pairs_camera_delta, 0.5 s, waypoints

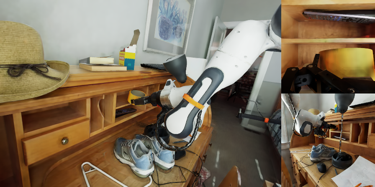R -18 35 716, -75 8 66, -64 14 -75, 89. Camera 669, 11 -96 -27

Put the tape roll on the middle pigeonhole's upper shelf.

position x=-56 y=-15 z=+50 rotation rx=+2.5 ry=+0.3 rz=+3.6 grip=-41
